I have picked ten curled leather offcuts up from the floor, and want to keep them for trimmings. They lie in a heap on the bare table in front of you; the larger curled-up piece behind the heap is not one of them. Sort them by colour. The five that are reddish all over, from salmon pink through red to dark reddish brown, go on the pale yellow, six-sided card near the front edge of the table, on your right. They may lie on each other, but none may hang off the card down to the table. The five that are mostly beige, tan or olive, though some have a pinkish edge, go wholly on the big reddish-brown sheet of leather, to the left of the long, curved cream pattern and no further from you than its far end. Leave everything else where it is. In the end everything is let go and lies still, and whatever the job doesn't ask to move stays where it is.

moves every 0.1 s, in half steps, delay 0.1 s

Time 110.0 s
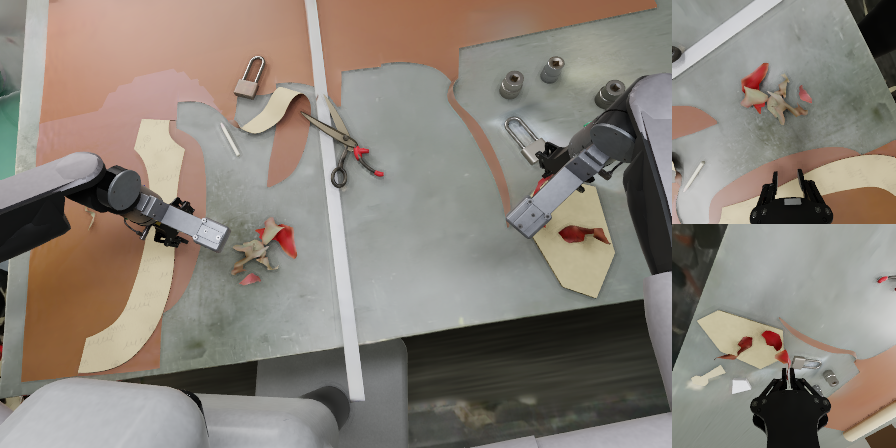C572 R571683321500598518434486573005e572616231 L404701309499600504460503409036e342607262

R570516496503514500496 L536504487e529482522
R556538495501508502496 L532500491497500503500
R541556496 L535500491496498501500
R523566493 L535500491
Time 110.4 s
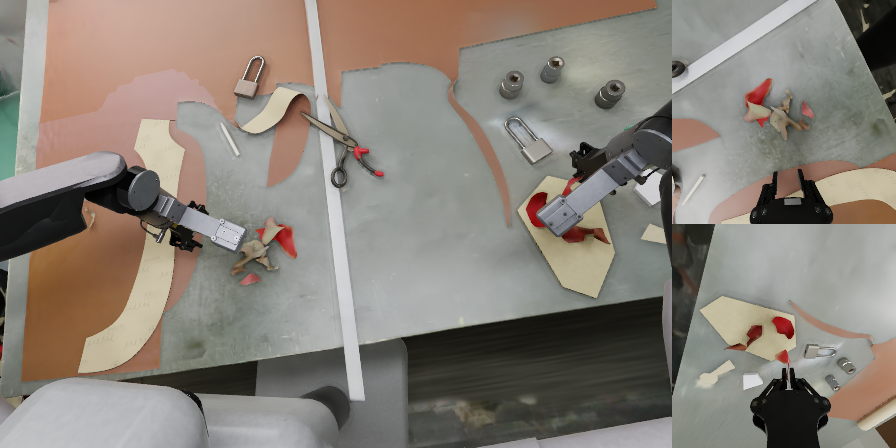C572 R583687321501598521439484577005e573618230 L412701307500600501461501408036e347605266

R512560492 L529502491
R505550493 L525502492
R505530496e503518503 L515502495
R505524496e501518502 L512502495e512488505
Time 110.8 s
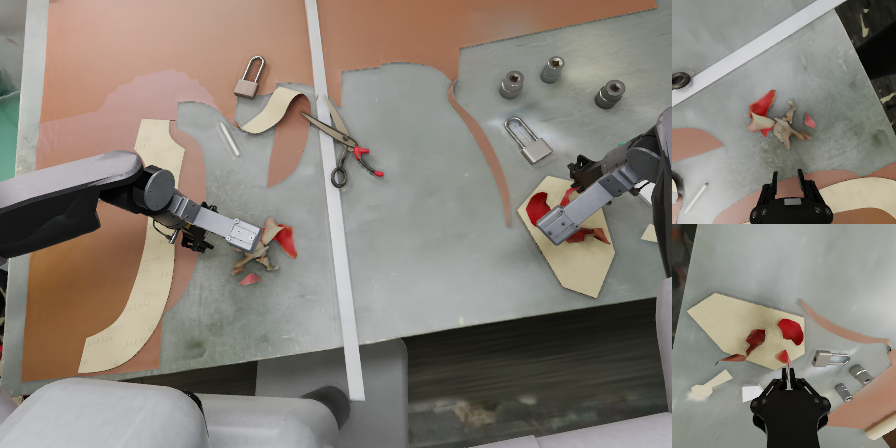C572 R585697320501598521439484577005e573620230 L417701306500600501462501408036e351605269

R503524497 L512502495e514486504
R502526496 L510500497
R502520499 L509500498
R504516499 L507500496
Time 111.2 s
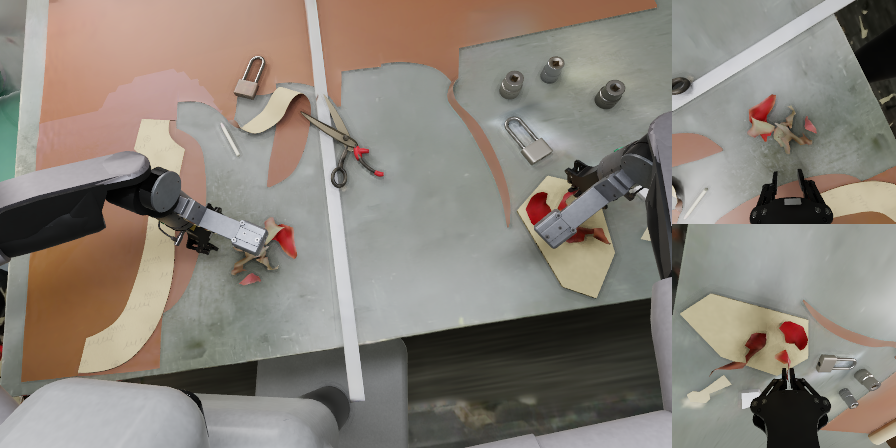C572 R585701320501598520439484577005e573622231 L419702305500600500462500408036e353603270

R504516499 L507500496
R503516497 L510500497
R502516499 L509500495
R502512499 L507502496
